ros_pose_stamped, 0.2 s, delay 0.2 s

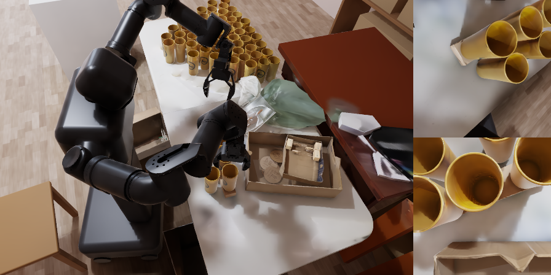R 450 -126 187, 0 1 -100, 99 -17 -1, 87. L 420 194 222, -19 -54 -82, -95 33 1, 86. Camera 322 -656 1154, 4 57 -82, 100 -5 1
right_pose: {position: {x: 0.4498, y: -0.1261, z: 0.1869}, orientation: {x: -0.764, y: -0.645, z: -0.003, w: 0.006}}
right_gripper: {position: 0.0866}
left_pose: {position: {x: 0.4197, y: 0.1943, z: 0.2224}, orientation: {x: 0.554, y: -0.776, z: 0.173, w: 0.249}}
left_gripper: {position: 0.0860}

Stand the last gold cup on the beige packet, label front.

right_pose: {position: {x: 0.4511, y: -0.1272, z: 0.2101}, orientation: {x: -0.764, y: -0.645, z: -0.005, w: 0.003}}
right_gripper: {position: 0.0857}
left_pose: {position: {x: 0.4196, y: 0.1942, z: 0.2222}, orientation: {x: 0.554, y: -0.775, z: 0.173, w: 0.249}}
left_gripper: {position: 0.0861}
